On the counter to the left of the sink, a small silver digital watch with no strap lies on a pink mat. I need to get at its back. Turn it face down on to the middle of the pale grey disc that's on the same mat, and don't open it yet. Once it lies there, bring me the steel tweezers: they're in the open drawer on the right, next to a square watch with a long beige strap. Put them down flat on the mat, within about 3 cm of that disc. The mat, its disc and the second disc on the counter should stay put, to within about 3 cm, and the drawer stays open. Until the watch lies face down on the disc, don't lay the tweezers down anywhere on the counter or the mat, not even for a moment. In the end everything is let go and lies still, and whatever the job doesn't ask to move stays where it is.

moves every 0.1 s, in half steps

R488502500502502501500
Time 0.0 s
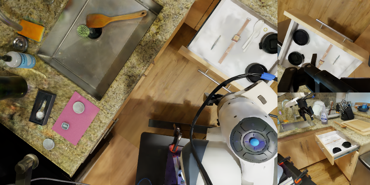C597 R559663238522597512403521511089e541561116

R478504502503504504500
R446510506509508508500
R415516508514512512500
R374524512520518518500
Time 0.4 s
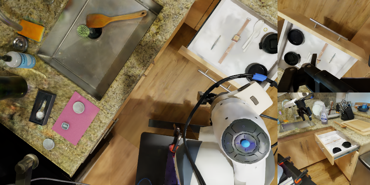C597 R552664239519597515403517515089e541561116

R346528512524522523500
R328532512528526527500
R321534512530528528500
R319536513529530530500
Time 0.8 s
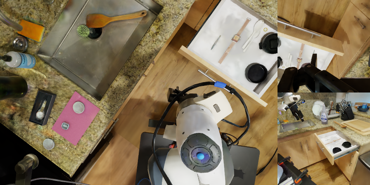C597 R526668241509596528404501527089e540561116

R318538515529530530500
R316540514522530531500
R313542510517528530500
R311544506507526532500
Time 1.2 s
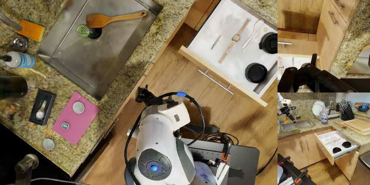C597 R498674241501592539409484538089e536560121

R307542509500522532500
R308540507487518532500
R306540506476514530500
R306540499463508530500
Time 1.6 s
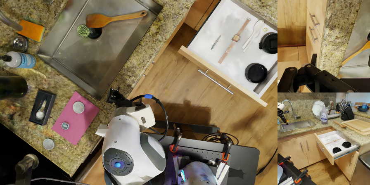C597 R471680238491593536415475546089e532560134

R308544491451502530500
R317544480438496529500
R322544474428492526500
R330544464419486526500
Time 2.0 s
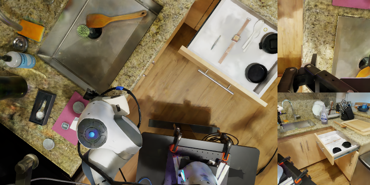C597 R446686233480597510416478550089e534564160

R332542456412482526500
R333540450407476526500
R335538446405474527500
R339536448405474527500
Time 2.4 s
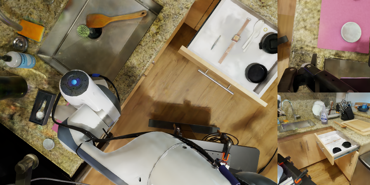C597 R425691224472590467413490548089e534580189

R344538451407474526500
R361534461418478523500
R379530471429480520500
R409520483448486515500
